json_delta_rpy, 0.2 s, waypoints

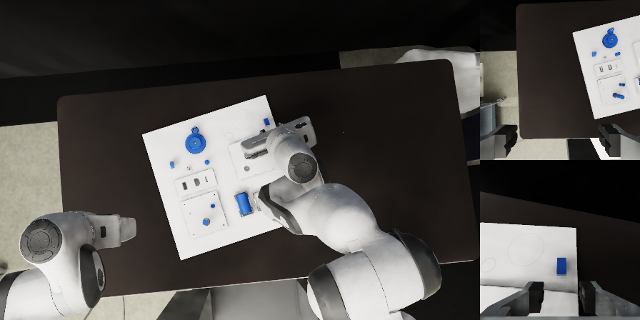R 603 -88 55, 48 14 -87, 29 -96 1, 35. L 380 350 292, 2 1 -100, -3 -100 -2, 78. Camera 402 23 1285, 10 -1 -99, -10 -99 0

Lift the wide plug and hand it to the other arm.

{"right": {"position": {"x": 0.4, "y": 0.1, "z": 1.2}, "rotation": {"roll": 0.2, "pitch": 0.1, "yaw": -0.3}, "grip": 0.46}, "left": {"position": {"x": -0.1, "y": 0.0, "z": 0.0}}}
